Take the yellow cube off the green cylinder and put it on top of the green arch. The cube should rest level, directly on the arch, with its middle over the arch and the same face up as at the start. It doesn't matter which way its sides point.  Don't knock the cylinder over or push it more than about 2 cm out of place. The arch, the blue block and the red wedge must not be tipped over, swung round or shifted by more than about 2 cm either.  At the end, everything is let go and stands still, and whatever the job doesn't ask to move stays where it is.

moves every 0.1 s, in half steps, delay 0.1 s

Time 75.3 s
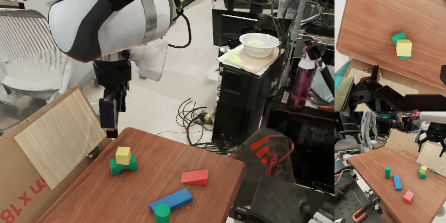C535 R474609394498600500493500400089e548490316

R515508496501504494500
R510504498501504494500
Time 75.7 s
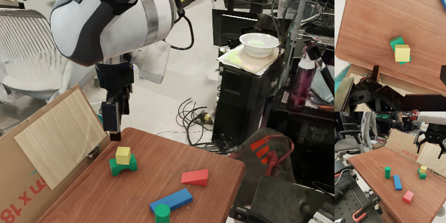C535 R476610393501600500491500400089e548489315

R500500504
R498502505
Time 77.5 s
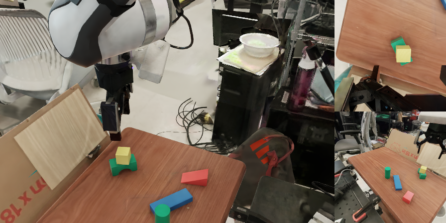C535 R476610394501600500491500400089e547490315

hold
hold
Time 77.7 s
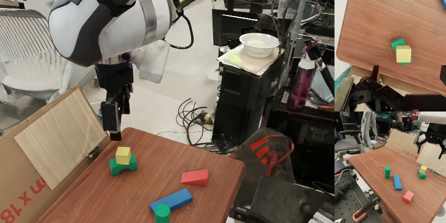C535 R476610394501600500491500400089e547490316

hold
hold
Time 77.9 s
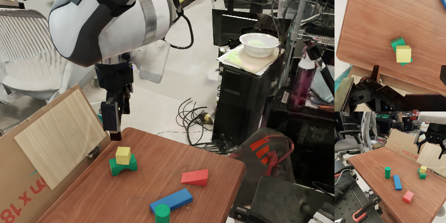C535 R476610394501600500491500400089e547490316

done
